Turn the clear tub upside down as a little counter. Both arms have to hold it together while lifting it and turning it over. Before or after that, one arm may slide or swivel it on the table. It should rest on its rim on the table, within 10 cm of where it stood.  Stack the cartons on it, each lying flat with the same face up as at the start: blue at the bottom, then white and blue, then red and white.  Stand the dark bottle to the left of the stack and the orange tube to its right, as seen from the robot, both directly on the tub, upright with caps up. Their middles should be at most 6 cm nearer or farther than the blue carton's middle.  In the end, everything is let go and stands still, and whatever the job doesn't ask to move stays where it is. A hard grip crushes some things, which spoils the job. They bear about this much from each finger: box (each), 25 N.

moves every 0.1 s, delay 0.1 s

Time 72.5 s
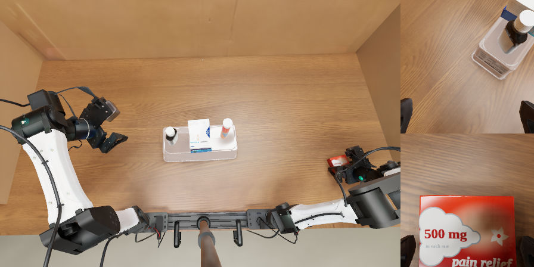C572 R645726286487590541597502525094 L435662306547580537564498423095

hold
hold
hold
hold
hold
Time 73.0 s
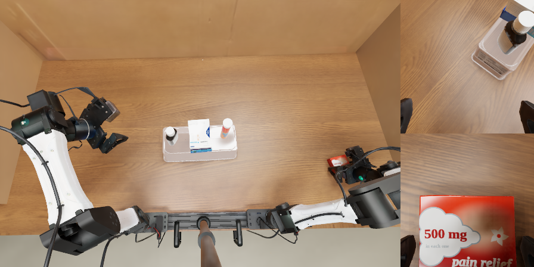C572 R645726286487590541597502525094 L435662306547580537564498423095

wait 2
R500500500500500500495
R500500500500500500495
R500500500500500500494
R500500500500500500494
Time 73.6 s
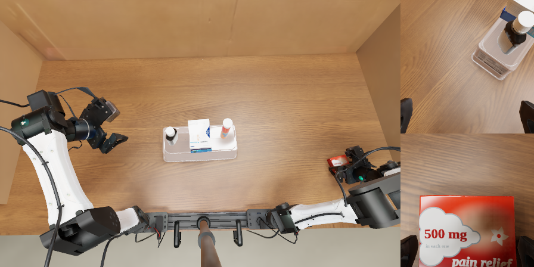C572 R645726286487590541597502525088 L435661306547580537564498423095

R500500500500500500494
R500500500500500500494
R500500500500500500494
R500500500500500500494
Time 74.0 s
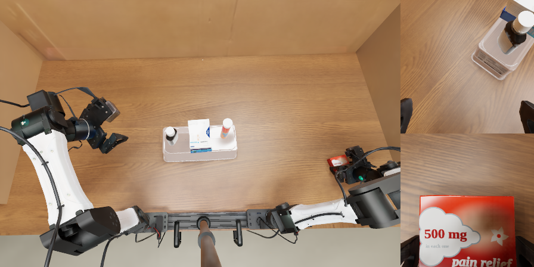C572 R645726286487590541597502525080 L435661306547580537564498423095

R500500500500500500494
R500500500500500500494
R500500500500500500494
R500500500500500500494
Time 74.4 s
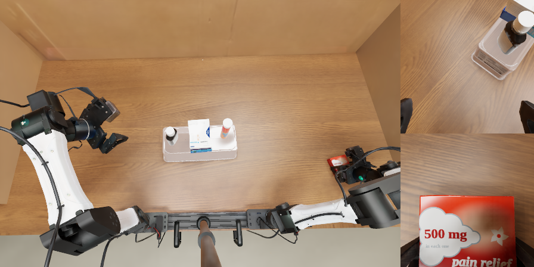C572 R645726286487590541597502525071 L435661306547580537564498423095

R500500500500500500494
R500500500500500500494
R500500500500500500494
R500500500500500500494
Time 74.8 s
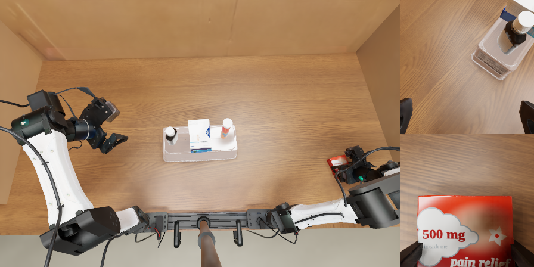C572 R645726286487590541597502525062 L435661306547580537564498423095

R500500500500500500494
R500500500500500500495
R500500500500500500495
R506477502501500497507
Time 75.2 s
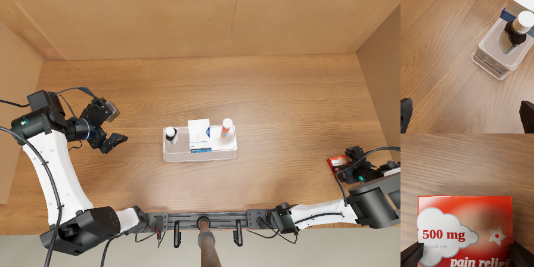C572 R645726286487590541597502525062 L435661306547580537564498423095

R511454504502500494500
R495443512502500495500
R483439522502500493500
R472451526501500496500
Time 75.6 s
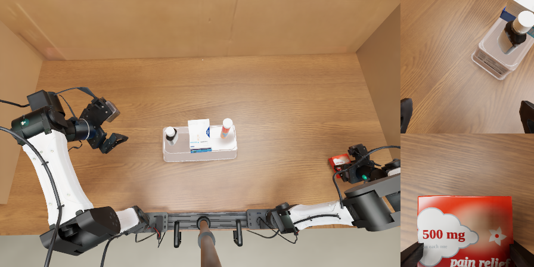C572 R642717287487590541596502526062 L435661306547580537564498423095

R468466524
R466479518499504501500
R475488509498505502500
R476487509498505501500
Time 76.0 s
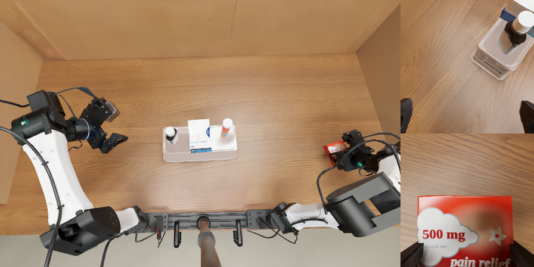C572 R632705297488590543596499529062 L435661306547580537564498423095

R474486511498504501500
R467483516498503501500
R477486511498504500500
R477487510498505500500
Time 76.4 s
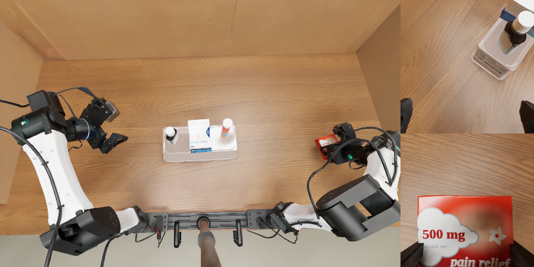C572 R622701302487589543596501529062 L435661306547580537564498423095

R473488511497505500500
R466486514497504500500
R476488509498504500500
R478489508498505500500
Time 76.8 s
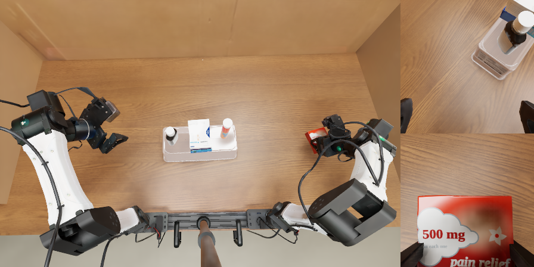C572 R612698307486590542596502529062 L435661306547580537564498423095

R474490510497505500500
R467488514497505500500
R477489509498505500500
R479489509498506499500
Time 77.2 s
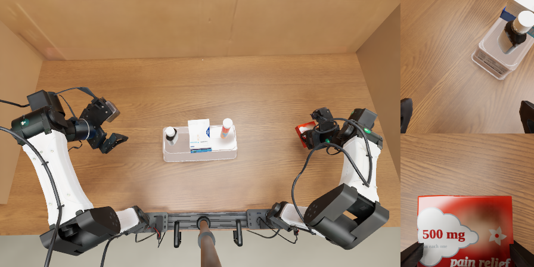C572 R601695312485590541596503529062 L435662306547580537564498423095

R476488512498506499500
R469485516499505498500
R480485512500506498500
R483482514501507497500
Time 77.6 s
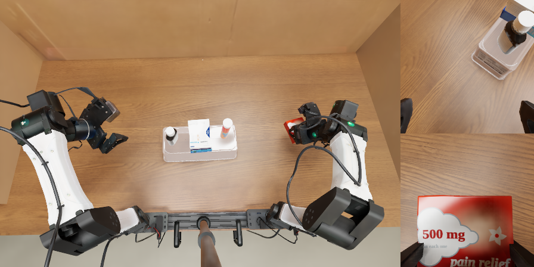C572 R590694316483591538596506528062 L435662306547580537564498423095

R480479517502506497500
R473475522503505497500
R483475519504506497500
R483476519503507497500
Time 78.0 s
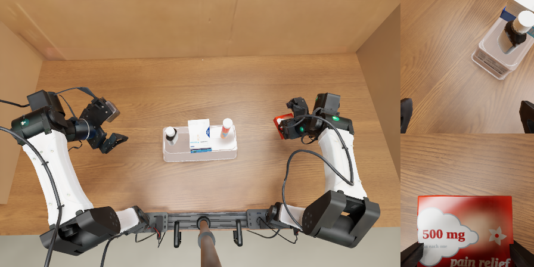C572 R579692320483591537596506528062 L435662306547580537564498423095

R479477520503507497500
R471476523503506497500
R481481519502506497500
R482484518501507497500
